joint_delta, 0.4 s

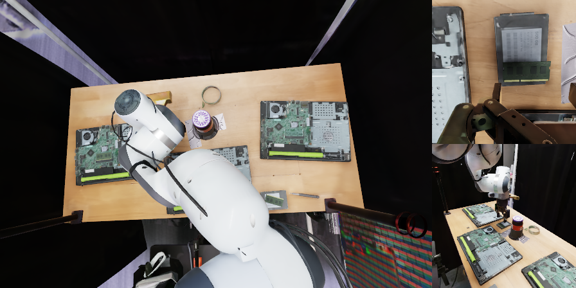R joints -9 47 44 -100 -42 130 -141, 567 321 66, -1 -1 -100, 24 -97 1, 79. Camera 424 58 861, 16 10 -98, 13 -99 -8

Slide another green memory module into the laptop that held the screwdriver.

R511518493526489504493501
